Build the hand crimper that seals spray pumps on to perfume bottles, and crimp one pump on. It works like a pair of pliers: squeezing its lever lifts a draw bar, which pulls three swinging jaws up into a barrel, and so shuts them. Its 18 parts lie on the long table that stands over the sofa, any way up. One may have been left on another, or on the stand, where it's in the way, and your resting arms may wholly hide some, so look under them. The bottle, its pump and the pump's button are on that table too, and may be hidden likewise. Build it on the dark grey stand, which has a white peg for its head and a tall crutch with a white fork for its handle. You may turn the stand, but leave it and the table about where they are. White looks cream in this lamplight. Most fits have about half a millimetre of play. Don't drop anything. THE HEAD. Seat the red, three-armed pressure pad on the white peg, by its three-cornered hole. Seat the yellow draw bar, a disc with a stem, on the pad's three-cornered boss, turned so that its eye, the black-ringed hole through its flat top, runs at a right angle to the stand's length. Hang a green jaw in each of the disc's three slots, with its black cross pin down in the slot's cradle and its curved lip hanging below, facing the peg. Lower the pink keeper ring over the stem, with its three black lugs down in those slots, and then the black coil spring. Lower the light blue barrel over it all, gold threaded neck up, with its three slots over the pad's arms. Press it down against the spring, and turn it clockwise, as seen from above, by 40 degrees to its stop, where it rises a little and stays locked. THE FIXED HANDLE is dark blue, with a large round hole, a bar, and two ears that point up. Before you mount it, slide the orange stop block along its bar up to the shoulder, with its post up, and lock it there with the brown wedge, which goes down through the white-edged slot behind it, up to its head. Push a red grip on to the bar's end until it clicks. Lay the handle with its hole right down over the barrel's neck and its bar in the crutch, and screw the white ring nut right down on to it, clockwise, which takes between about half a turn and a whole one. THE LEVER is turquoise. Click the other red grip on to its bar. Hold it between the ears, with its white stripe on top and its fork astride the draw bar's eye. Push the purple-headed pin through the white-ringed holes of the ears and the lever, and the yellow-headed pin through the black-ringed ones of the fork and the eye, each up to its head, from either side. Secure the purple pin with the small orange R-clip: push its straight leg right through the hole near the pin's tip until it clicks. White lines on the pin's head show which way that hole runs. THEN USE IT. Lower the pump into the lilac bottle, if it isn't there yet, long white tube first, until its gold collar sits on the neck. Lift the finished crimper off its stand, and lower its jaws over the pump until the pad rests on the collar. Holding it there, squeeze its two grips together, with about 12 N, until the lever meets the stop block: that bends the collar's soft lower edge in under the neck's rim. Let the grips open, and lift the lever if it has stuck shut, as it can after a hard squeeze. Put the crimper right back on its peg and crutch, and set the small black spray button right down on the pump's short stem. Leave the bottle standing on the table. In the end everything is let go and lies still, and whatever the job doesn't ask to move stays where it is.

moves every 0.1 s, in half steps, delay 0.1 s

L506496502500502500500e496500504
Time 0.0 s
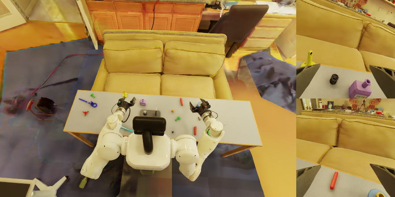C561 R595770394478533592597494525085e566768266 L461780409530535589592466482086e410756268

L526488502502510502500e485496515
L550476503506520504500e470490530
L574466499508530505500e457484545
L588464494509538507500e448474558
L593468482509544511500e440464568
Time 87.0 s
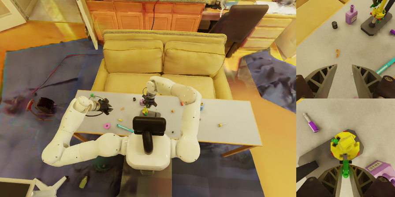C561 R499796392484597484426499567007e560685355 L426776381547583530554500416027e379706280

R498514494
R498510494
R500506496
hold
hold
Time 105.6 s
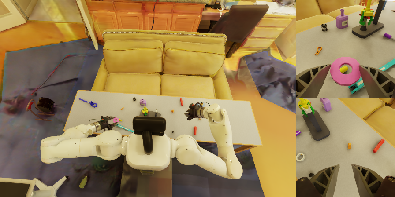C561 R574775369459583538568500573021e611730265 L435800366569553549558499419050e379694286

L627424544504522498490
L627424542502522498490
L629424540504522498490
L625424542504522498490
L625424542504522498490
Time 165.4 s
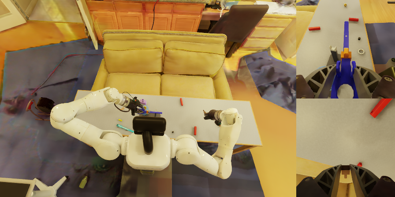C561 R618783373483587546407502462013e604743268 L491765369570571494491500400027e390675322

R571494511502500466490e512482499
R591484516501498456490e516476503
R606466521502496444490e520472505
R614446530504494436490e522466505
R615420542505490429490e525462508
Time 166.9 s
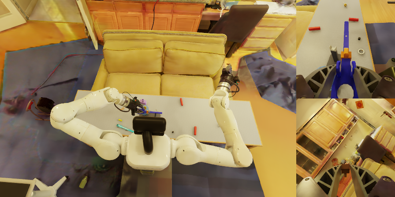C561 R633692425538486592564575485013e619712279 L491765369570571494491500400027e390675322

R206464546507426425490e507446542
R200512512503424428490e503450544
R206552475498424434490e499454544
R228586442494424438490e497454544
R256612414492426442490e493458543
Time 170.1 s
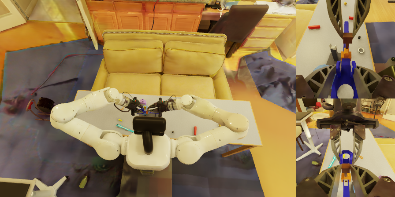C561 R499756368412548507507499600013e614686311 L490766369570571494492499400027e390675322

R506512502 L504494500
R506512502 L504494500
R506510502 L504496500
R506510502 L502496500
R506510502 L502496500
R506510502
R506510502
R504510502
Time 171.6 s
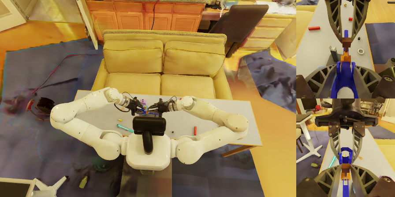C561 R500758369411545508508499600013e614688311 L491765369570571494491500400026e390675322

R508526501
R508526501
R506524502
R500512504 L494508500
R500514502 L494508500
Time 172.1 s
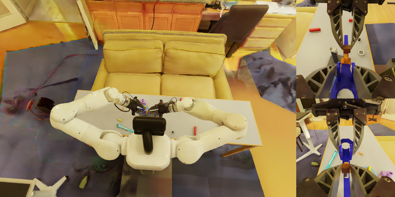C561 R501763369412546508509501600013e614689312 L491764369571570494491500400027e390675322

R502512502 L496506498
R502512502 L498504500
R502514502
R502514502
R502516502
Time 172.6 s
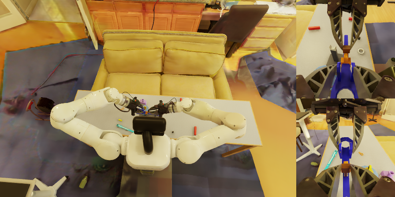C561 R500765369411546508509500600013e613689313 L490765369570571494491499400027e390675322

R504520502
R506520502
R506516502
R506514502
R508514501
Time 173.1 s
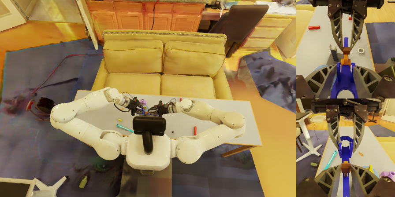C561 R500766369411545508509500600013e613690314 L490765369570571494491499400027e390675322

R508514501
R508514501
R506514502
R506514502
R508512501
R508512501
R508512501
R508512501498502498515
R508512501498502498515
R506512502498500498511
R502502502 L494508498
L494508498
L496504498
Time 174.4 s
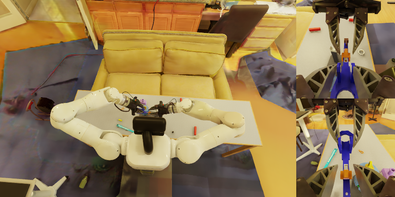C561 R501768369412546508509501600026e613690315 L491765370571571494491500400027e390675322

hold
hold
hold
hold
hold
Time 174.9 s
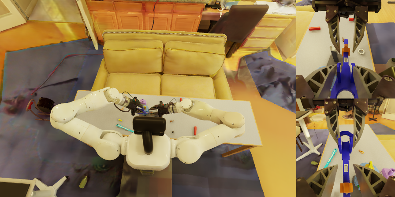C561 R501768369412546508509501600026e613690315 L491765370570571494491500400027e390675322

hold
hold
R506498500500500494509 L500500498500498496490
R510494499499500488509 L498500498499498490490
R514486497501498478505 L496500498499498480490
R518484495500496472500 L494500496498496474490
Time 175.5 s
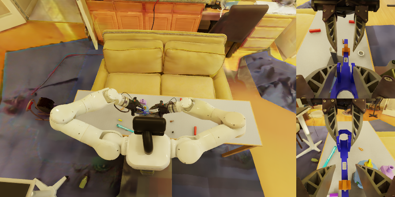C561 R503768369415552507509501600034e612688314 L491764369574567494492500400027e388678320

R518480497500494470500 L492504497498494474490
R518482497500494470500 L494502496498494474490
R516480499500494470500 L494502496496496474490
R514484497500496472500 L494504496496496476490
R508488499501496482500 L494504498497496484490
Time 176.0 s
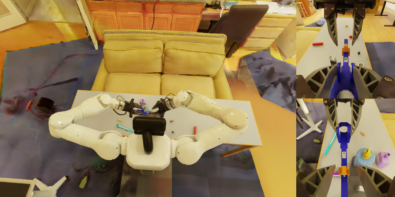C561 R508764368433574503506501600035e609678314 L490764368588547496495501400027e383688315

R506492498499496486500 L496504498497496488490
R510492501499498482500 L498502500499496486490
R510490501501498480500 L496502498499496484490
R508492501501498486500 L496502500499498488490
R508494501501498488500 L496502500499498490490
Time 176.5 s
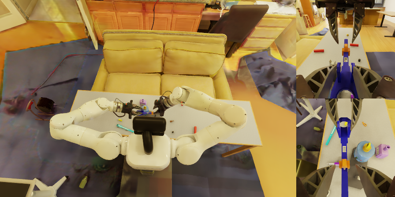C561 R510762367445583501503501600035e604670317 L489764367594535497497500400027e382692315

R510494501501498486500 L498502500499498488490
R504494502499498492500 L498504498497498492490
R500496502 L498504500
R502500502
hold
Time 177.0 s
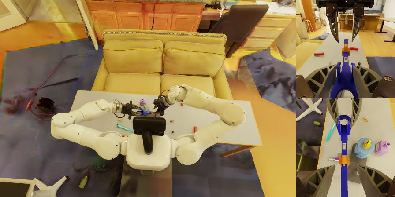C561 R511761367451587500502501600035e602667318 L489764367595530498498500400027e383693316

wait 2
R492512501
R486520499502502500500
R486522497
R488518495
R492510497
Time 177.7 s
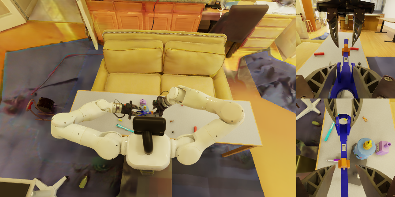C561 R509764367451587501503500600035e601667320 L489764367595530498498500400027e383693316

R492508497
R492512499
R492514497
R492512499
R492510499
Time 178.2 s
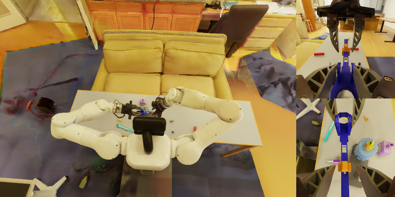C561 R508767367451587501503500600035e600668322 L489764367596530498498500400027e383693316

R494506498
hold
R498500500502500500465
R498500500500500500465
R500500498500500500479
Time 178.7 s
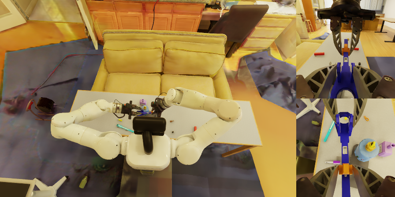C561 R507768367451587501503500600021e599668323 L489764367596530498498500400027e383693316

R500500500500500500480
R500500500500500500480
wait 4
R494502500
R488502501
R488502499
R488502501
R486502501
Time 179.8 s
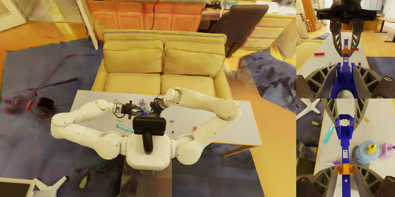C561 R505768367451587501503500600021e598668324 L489764367596530498498500400027e383693316

R488502501
R488502501
R488502501
R488502501
R488502501
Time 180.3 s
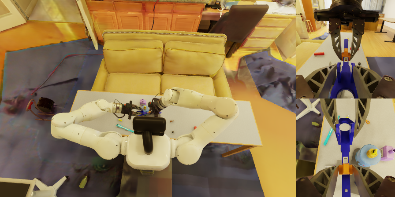C561 R501769367451587501503500600021e596668327 L489764367596530498498500400027e383693316

R486502501
R486502501
R488502501
R488502501
R488502501
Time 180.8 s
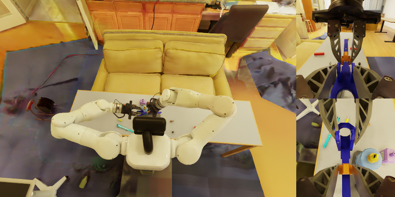C561 R498769367451587501503500600021e594667329 L489764367596530498498500400027e383693316

R486502501
R486502501
R488502501
R494502500
hold
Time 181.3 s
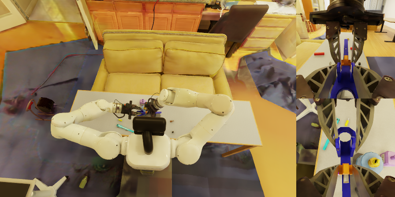C561 R496770367451587501503500600020e592667331 L489764367595530498498500400027e383693316

hold
hold
R498500500500500500514
R498500500500500500514
R498500500500500500511
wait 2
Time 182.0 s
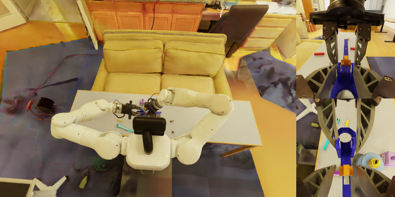C561 R495770367451587501503500600033e592667331 L489764367595530498498500400027e383693316

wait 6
R518474499
R536448500
R572466501503496488509
R600500497504492476509
R618526492502492468505 L470500502
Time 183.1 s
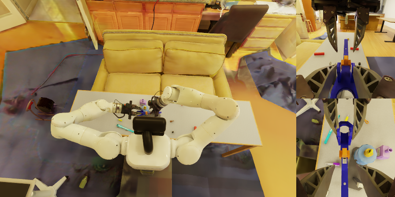C561 R506764367456590501500498600038e595664324 L489764367595530498498500400027e382693315

R626536494502492464500 L440500504
R622556494503490460500 L425504513
R614570494503490456500 L423504513
R588588490501488456500 L423502513
R564600494503488456500 L425502513
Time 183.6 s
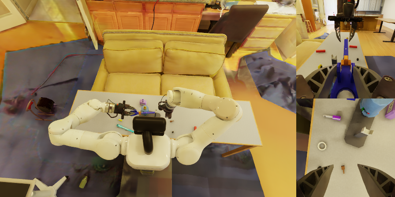C561 R536778367491600503490496599041e592661324 L474764367596529497497499400027e380698308

R542612491501488456500 L457502511
R528614492501488456500 L485502509
R520606495501488462500
R516596495500488466500e385562576
R510554497499494482500e420530539
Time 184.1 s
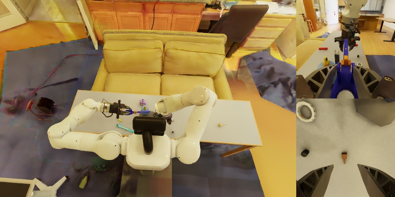C561 R546805367529595507479499598041e571670346 L466764369596529498498500400027e379700304

R508514501500498494500
R504500504
hold
hold
hold
R506516502500502500488
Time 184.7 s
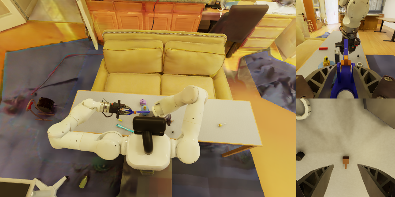C561 R547809367534594507477500597041e562674351 L466764369596529498498500400027e379700304

R508528501502502500488
R510530499500502500493e475510510
R508524497e464498506
R510516505
R508514503
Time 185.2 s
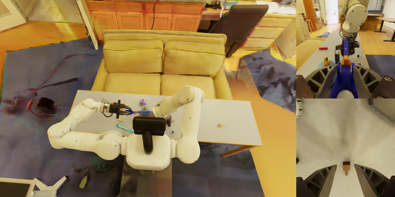C561 R549815367534594508479500598030e558676352 L466764369596529498498500400027e379700304

R506514500
R504514502e470498502
R504514500500502500500e464496502
R508510505
R506506504
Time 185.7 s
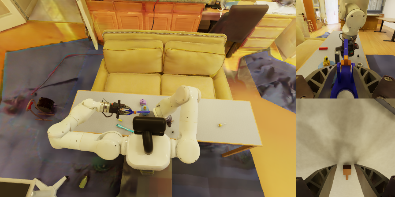C561 R550819367534594507479500598030e554677353 L466764369596529498498500400027e379700304

hold
R500502500500500500470
R498502500500500500470
R500500500500500500484
R500500500500500500487
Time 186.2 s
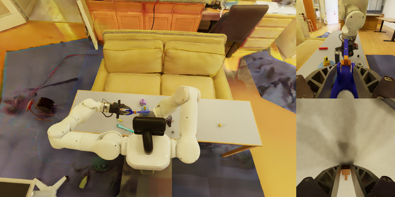C561 R550819368534594507480500598013e555675352 L466764369596529498498500400027e379700304

R500500498500500500487
R500500498500500500487
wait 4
R500468500500500504490
R498438500498500506490
R498400502498504528490
R496378498495508550490
R506360500496510556490
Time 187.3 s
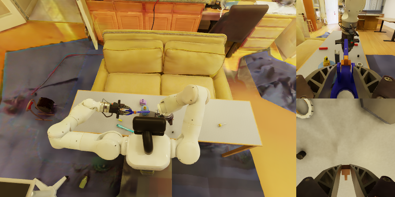C561 R549801367513599504482499598013e568663339 L466764369596529498498500400027e379700304

R504356498496510558490
R498356498496512560490
R490360501496512562490
R460376509496512564490 L520500499
R433392511496512566490 L538500495
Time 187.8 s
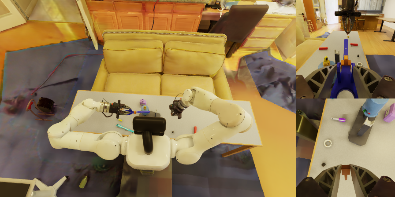C561 R544769365462593499490497600013e595653308 L467764369596530499499500400027e379700305

R400424509496510562490 L545500489
R378450508496510556490 L545502489
R366468503495508552490 L545502491
R366476501495506550490 L545502489
R392490497494502536490 L545500491
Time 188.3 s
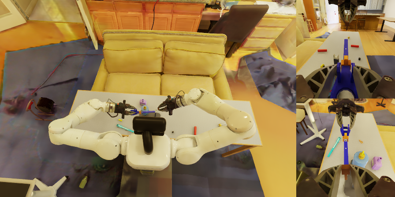C561 R511751368417556502502499600013e606666307 L478764368595530499499500400027e381696310

R420502495496500524490 L545500491
R444516498499500512490 L545500491
R460528497 L545500491
R478518495 L528500492
R492506497 L510500493
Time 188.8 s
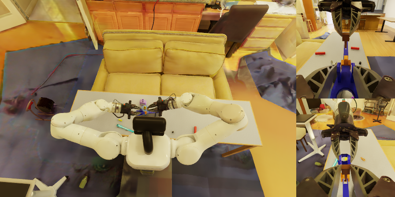C561 R498754368411546502503501600013e604670317 L488764367595530498498500400027e383692316

hold
hold
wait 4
R500506498
R500510498
R500512498
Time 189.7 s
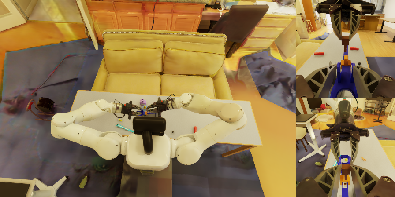C561 R497755367411546502502501600013e604671318 L489764367596530498498500400027e383692316

R500514500
R502514500
R502512500
R502512500
R502514500
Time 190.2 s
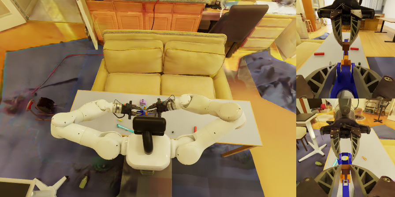C561 R497758367411546502502501600013e604672320 L489764367596530498498500400027e383692316

R502510500
R502510502
R502510502
R502510500
R502510500
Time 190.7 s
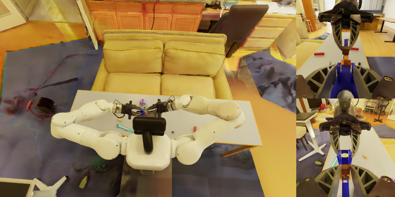C561 R498761367411546502502501600013e603673321 L489764367596530498498500400027e383692316

R502510500
R502512502
R502508502
hold
hold
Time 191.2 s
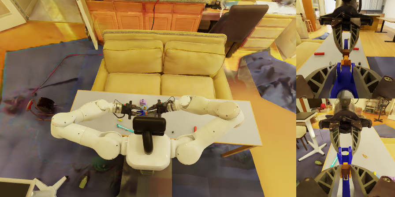C561 R498763367411546502502501600013e603674322 L489764367595530498498500400027e383692316

hold
R500504500
R502506500
R502506500
R502506500
R500506500
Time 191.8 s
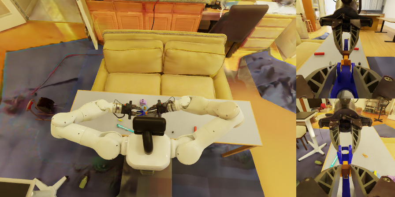C561 R498764367411546502502501600013e603674322 L489764367595530498498500400027e383692316

R500506502
R502506502
R502506500
R502506500
R500506500
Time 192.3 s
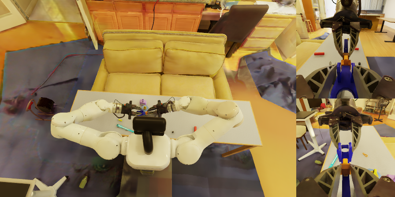C561 R498765367411546502502501600013e603675323 L489764367596530498498500400027e383692316

R500504500
hold
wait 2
R502502502500500498515
R502502502500500498515
R500500500500502500511
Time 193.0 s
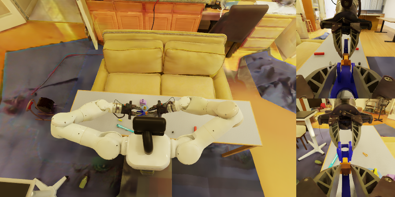C561 R499766367412547502503501600025e603675323 L489764367595530498498500400027e383692316

hold
hold
hold
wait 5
R524478500
R550454499
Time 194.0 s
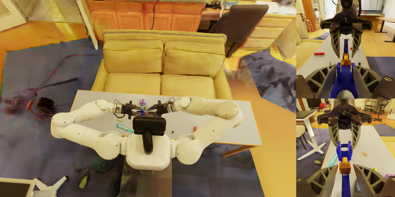C561 R499765367412547502503501600026e604675321 L489764367596530498498500400027e383692316

R571460519497516492519
R583476537495530486519
R598488552495548484510
R610498563493560480500
R613498565493564484500
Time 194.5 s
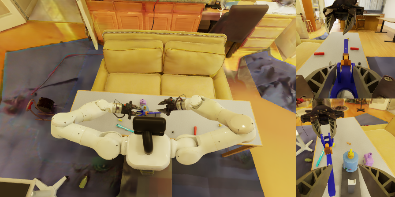C561 R521759376421557523531504595044e611672302 L489764367596530498498500400027e383692316

R613496567497566486500
R615498565501568490500
R616498562504566494500e497492456
R616508560506566498500e504506472
R614512563510566501500
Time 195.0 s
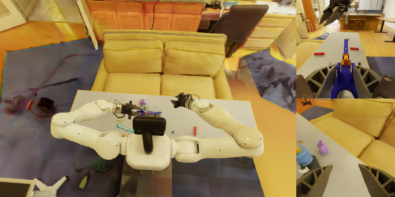C561 R555759397459562567585498553044e613673287 L489764367596530498498500400027e383692316

R587560546510550503500
R564604534508536503500
R549634521504528506500
R542634521506522506500
R543638517504522504500
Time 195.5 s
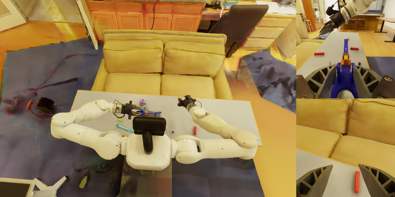C561 R570780406480555582597497525044e618695287 L489764367596530498498500400027e383692316

R549636521506526506500
R540616521506522506500e444648474
R531606514504518504500e449602491
R521558509502510502500
R508522499
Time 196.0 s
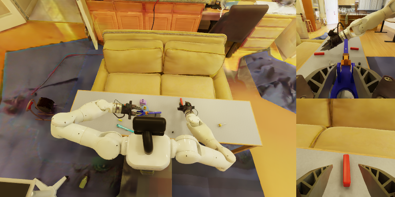C561 R579809410493550587600500508044e610738278 L489764367596530498498500400027e383692316

R506498502
R504500500
R504500500
hold
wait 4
R501514512500500500489
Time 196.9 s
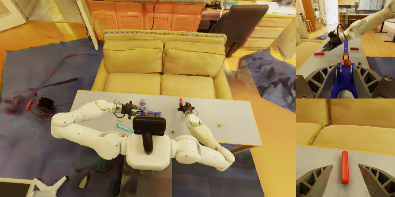C561 R580810410494550587600500507044e608740279 L489764367596530498498500400027e383692316

R499528522500500500489
R497522516500500500493
R497518514
R497518518
R495518516
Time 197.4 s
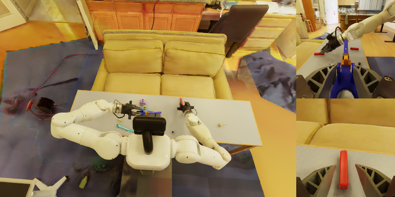C561 R580815414494549587600499507034e606744281 L489764367596530498498500400027e383692316

R497514512
R497510510
R497508512
R497508512
R497508512
